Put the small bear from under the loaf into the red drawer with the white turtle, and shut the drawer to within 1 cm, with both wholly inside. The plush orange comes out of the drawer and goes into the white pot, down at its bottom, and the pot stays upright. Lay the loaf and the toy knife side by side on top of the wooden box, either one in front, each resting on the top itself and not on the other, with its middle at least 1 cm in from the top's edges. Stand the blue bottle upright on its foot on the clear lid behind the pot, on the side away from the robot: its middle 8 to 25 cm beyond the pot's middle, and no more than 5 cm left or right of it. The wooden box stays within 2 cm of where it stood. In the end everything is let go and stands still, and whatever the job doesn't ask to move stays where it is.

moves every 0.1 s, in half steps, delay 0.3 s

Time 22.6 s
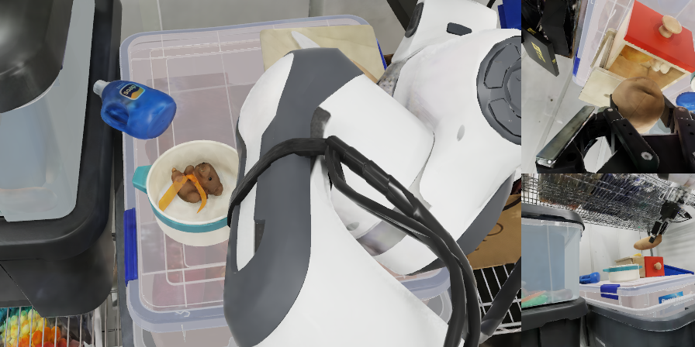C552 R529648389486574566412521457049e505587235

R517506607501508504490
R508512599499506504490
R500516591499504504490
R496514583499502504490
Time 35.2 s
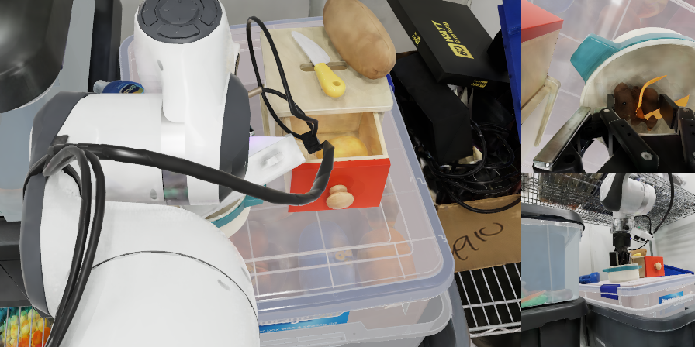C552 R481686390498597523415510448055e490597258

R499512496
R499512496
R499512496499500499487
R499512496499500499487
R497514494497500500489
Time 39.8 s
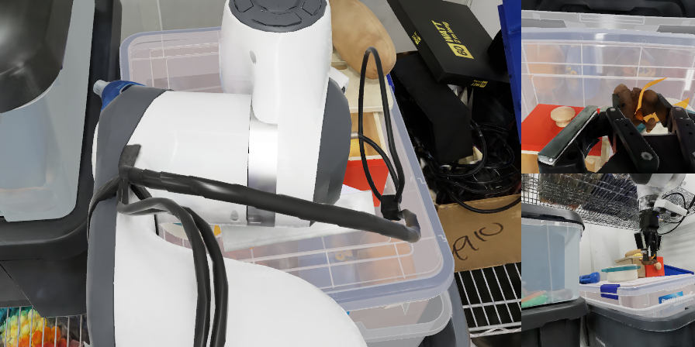C552 R501674366498599512402501482044e499588240

R506522492500506500500
R506520492500506500500
R506514492501506501500
R504510493501506501500
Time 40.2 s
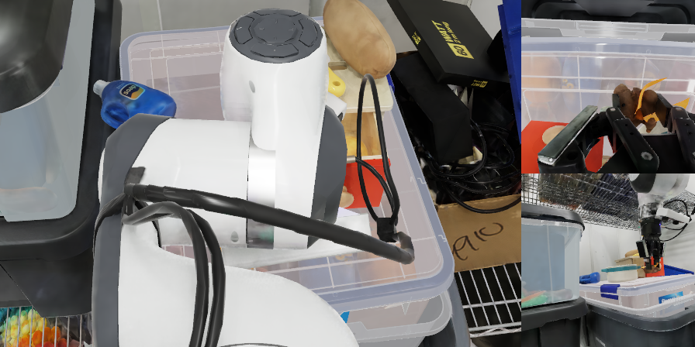C552 R501681364499599510402501483044e499588241

R504508493
R506508492
R504508493
R504502493
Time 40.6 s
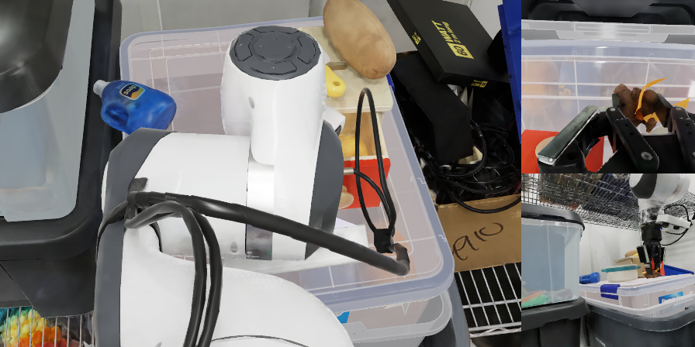C552 R501686364499600510401501483044e499589242

R504498493
R506498492
R506498492
R506498492
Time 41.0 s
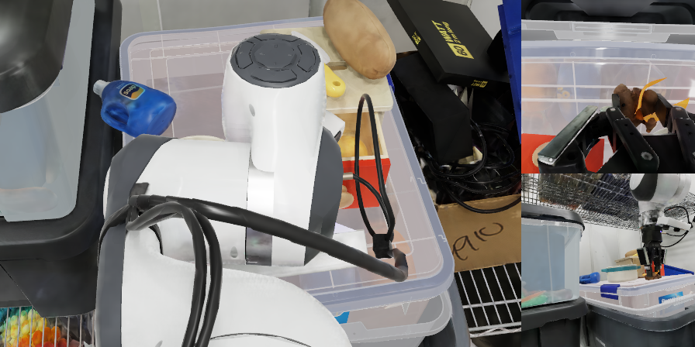C552 R501687364499599510401501484044e498589243

R506498492
R506498492
R506498492
R503498492
R501498493
R499498496
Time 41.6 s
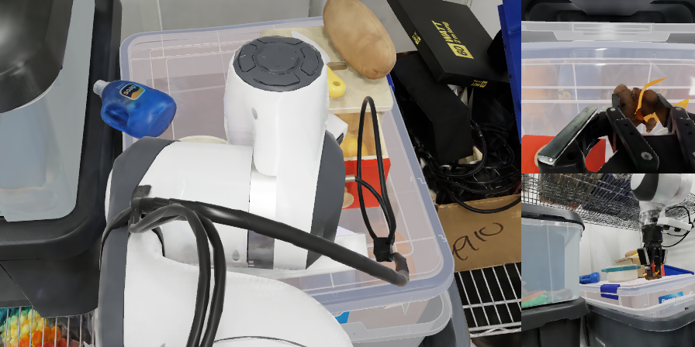C552 R502687364499599511401500485044e499589242

hold
hold
hold
R497498500499498499519
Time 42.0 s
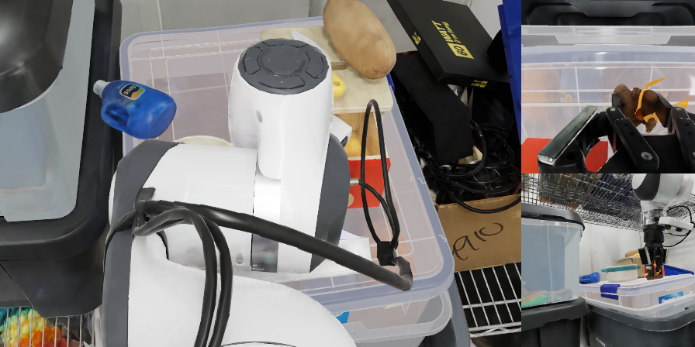C552 R502687363498599511401500486044e499589242

R497498500499498499519
R497498500499498499517
R499496501499500499509
R500494503
R503494503
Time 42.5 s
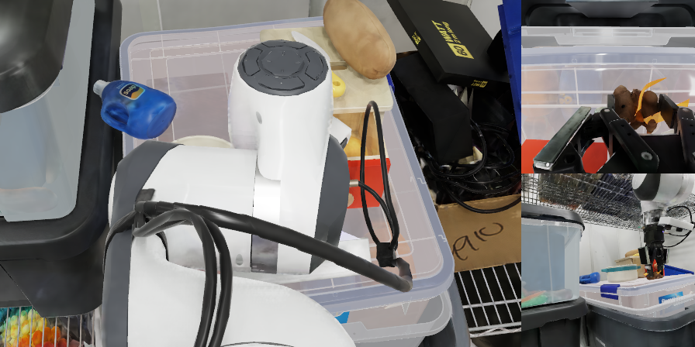C552 R502688363498599510401500486059e499589241

R503494503
R501494504
R501496504
R501496504
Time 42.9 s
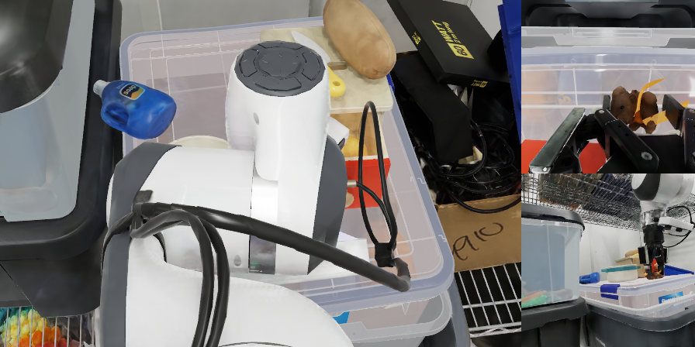C552 R502688363499599510401500485063e499589241

hold
R501458501
R501416499
R523388511507502501500
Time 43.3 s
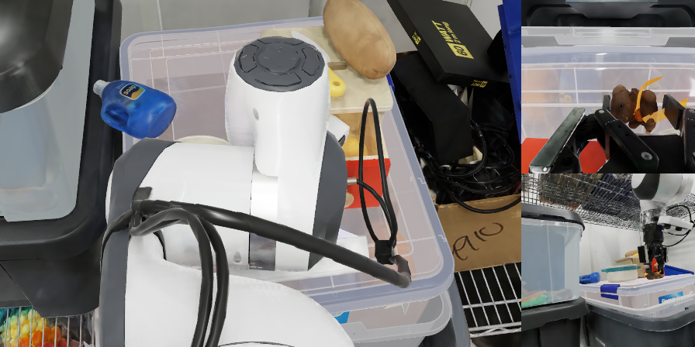C552 R502687363499600510401500486063e499588241

R544376521516504501500
R562398531523506503500
R573426537523506503500
R573452540523504503500
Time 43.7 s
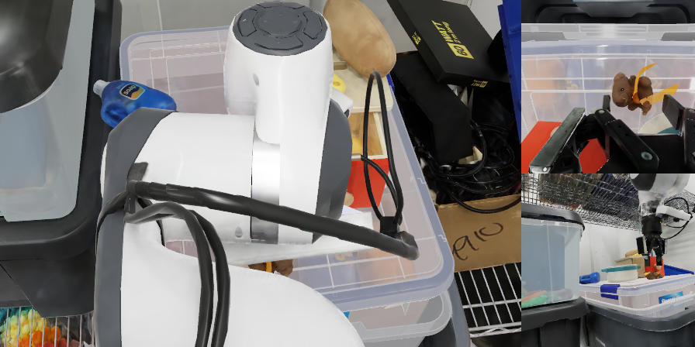C552 R503676365499599511401501486063e500588240

R561476564524500501490
R545492582525498503490
R532502592524498504492
R521508578518496504500
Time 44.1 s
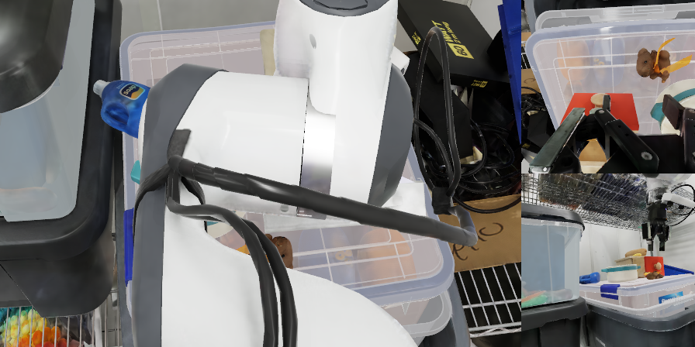C552 R514663369500598521400502491063e502587237

R518512575517496503491
R514512571516496501491
R513510566516496501492
R513510561513496501500
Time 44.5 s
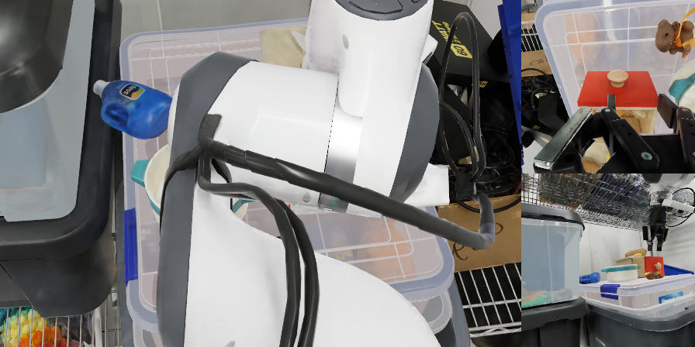C552 R519662378500595530400502493053e502588240

R513508552511496503500
R513508547511496503500
R513506544511496503500
R511506542511496503500
